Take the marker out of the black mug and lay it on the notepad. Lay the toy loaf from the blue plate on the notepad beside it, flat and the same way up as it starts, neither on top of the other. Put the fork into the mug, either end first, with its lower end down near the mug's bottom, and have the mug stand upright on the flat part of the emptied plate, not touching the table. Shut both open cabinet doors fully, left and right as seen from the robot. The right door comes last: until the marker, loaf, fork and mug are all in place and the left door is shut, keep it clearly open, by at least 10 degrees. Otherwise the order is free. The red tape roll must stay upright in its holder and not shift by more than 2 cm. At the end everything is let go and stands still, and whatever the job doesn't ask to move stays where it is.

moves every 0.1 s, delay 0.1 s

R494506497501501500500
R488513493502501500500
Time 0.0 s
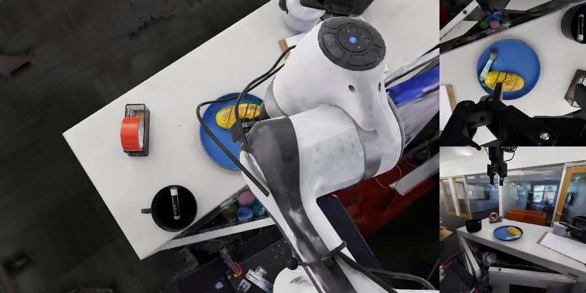C577 R522663292487599499405487473088e570601179

R472530484506503499494
R457545475510506499494
R446558466512508499490
R443564459514509499495
R444565458515509500491
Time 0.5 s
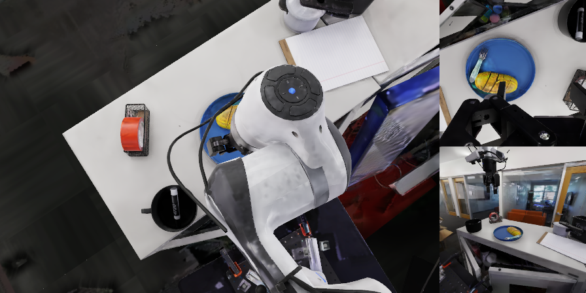C577 R505679286491599508403493476076e569602175

R447565459515509500495
R448564460515509501491
R448564462514510501495
R450561465513509501492
R451559469512509500500
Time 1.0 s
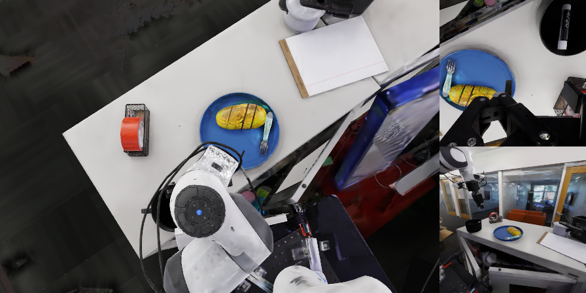C577 R485701272493597525402498483066e566603171

R457552476511508500494
R462546483510507499500
R472534491507505500500
R480524496505504500500
R487512502503503501500
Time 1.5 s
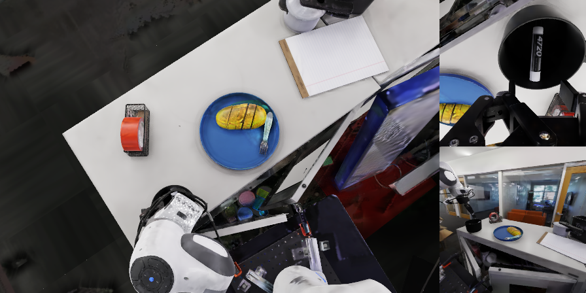C577 R471719261497593536401501489059e555602173

R492503506502503501500
R494499507502502501500
R495497507
R496498506
R496498506
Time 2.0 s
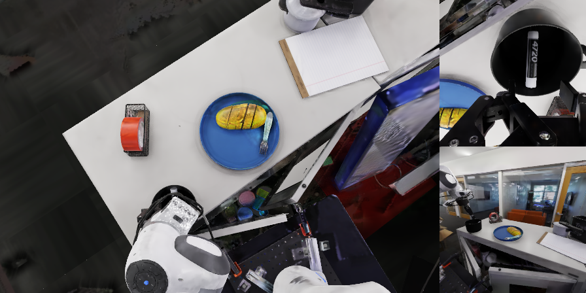C577 R469721260497593538400501491059e552602175

R497498505
R498499503
R498500502
R499500500
hold
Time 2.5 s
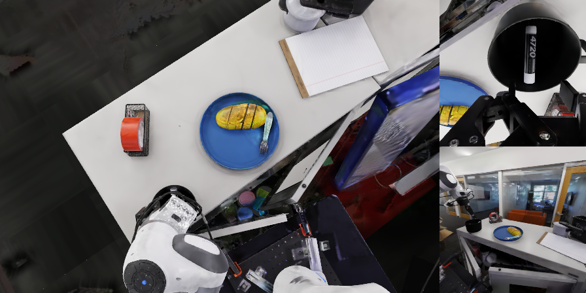C577 R468721262497592539400500492059e551602175

hold
hold
R501507502500500500487
R501515504500501500487
R502526505500501500481
R502533504499501500491
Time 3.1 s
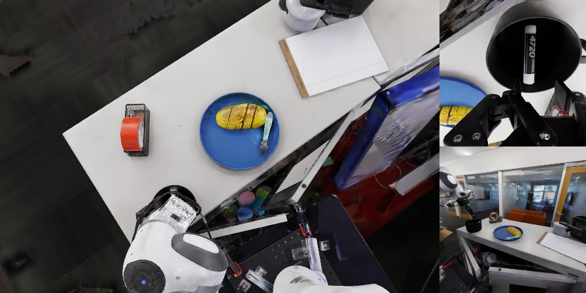C577 R468723263497592540400500493045e549601177

R503534502499501500492
R503526501
R503522499
R503518499
R503517499
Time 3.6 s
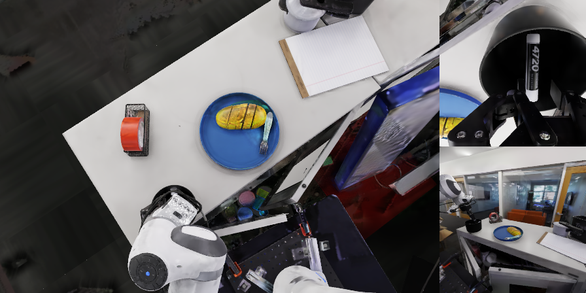C577 R468732263498592539400500493037e543601184

R503515499
R504513500
R503512500
R503511500
R503511500
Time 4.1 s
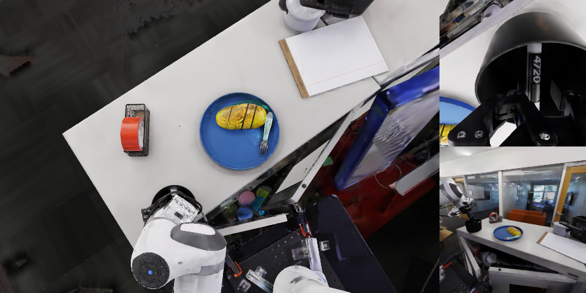C577 R468736263498592539400500493037e539601188

R503508500
R503505501
R502502501
R502501501
R502500501
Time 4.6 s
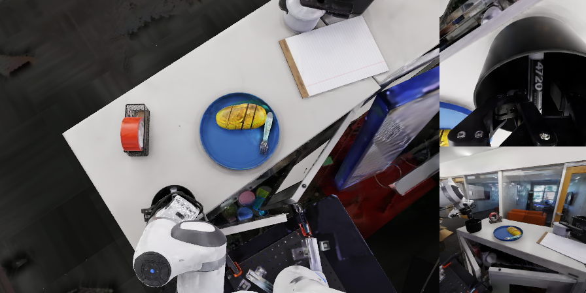C577 R468739263498592539400500493037e538601190

R502500501
R502500501
R502500501
R502500501
R502500501
R502500500
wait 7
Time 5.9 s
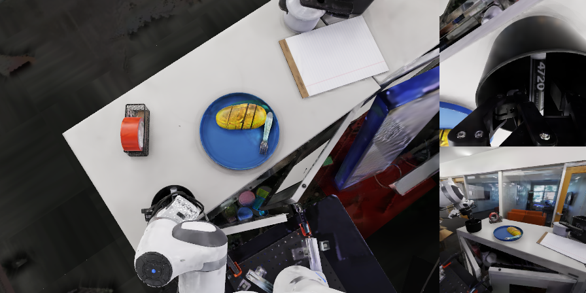C577 R468739263498592539400500493037e538601190

hold
hold
hold
R499500499500500500462
R499500499500500500462
R500500499500500500465
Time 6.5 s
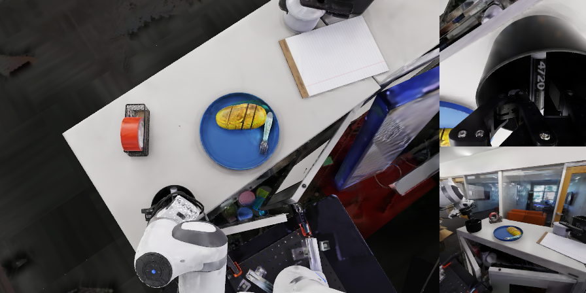C577 R468739263498592539400500493030e538601189

R500500500500500500474
R500500500500500500483
R500500500500500500483
R500500500500500500483
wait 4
R501495499
R502490498
R503481497
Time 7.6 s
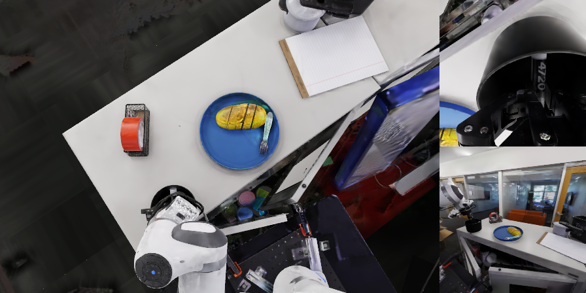C577 R468738263497592539400500494017e539601188

R505475497
R506462499
R507451499
R511439503499499497490
R513430506498498497490
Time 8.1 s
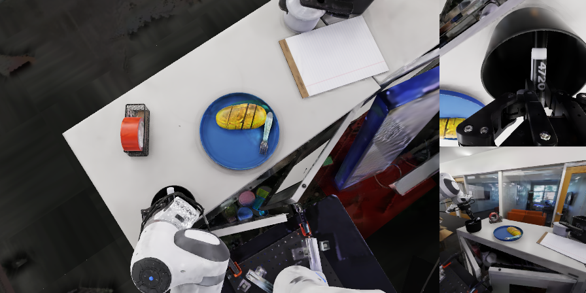C577 R468727262496592540400498495017e546601180

R526437520496497496490
R538449532494496496490
R552474546491495495490
R560494554488494495490
R562512557486494495490
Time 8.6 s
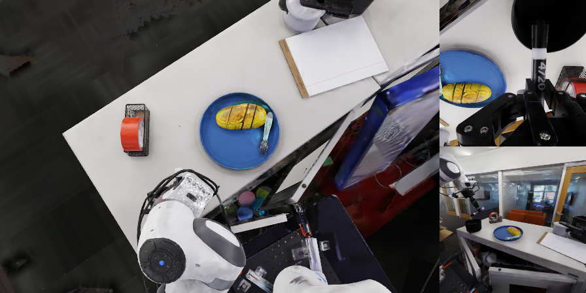C577 R480705276496592539400498493017e559602173

R564523559486494495490
R563529560485493495490
R560531563486493496490
R557530567487492496490
R557531570487492496490
